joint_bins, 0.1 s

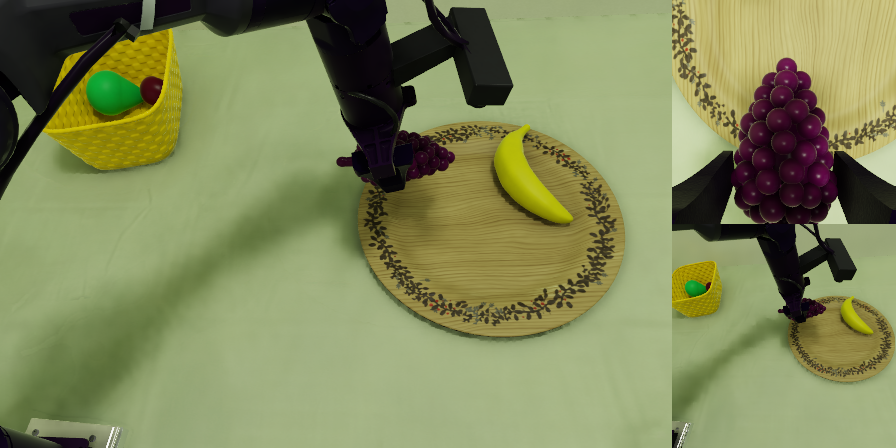R joints -44 120 -95 -4 61 42, 315 -325 114, 7 -16 -98, -99 -11 -5, 66. Camera -31 -333 511, 54 12 -83, 5 -99 -11

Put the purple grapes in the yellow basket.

134 125 130 130 130 124 64
